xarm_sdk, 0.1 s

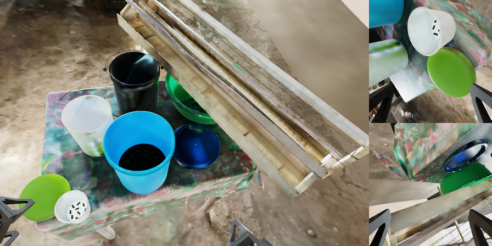R 323 -254 154, 78 2 -63, 31 86 41, 89. L 317 275 136, 58 -30 -76, -65 39 -65, 89. Base. Camera 239 -44 711, 56 -5 -83, 6 -99 11
right.set_servo_cartesian([323.5, -253.9, 154.1, 146.7, 41.4, 136.7])
right.set_gripper_position(842)
left.set_servo_cartesian([317.3, 275.0, 135.9, -139.4, 1.8, -119.5])
left.set_gripper_position(844)
base.move(0.0, 0.0, 0.0)

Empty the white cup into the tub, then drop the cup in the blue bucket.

right.set_gripper_position(840)
left.set_servo_cartesian([316.2, 277.2, 130.8, -139.6, -6.3, -117.3])
left.set_gripper_position(843)
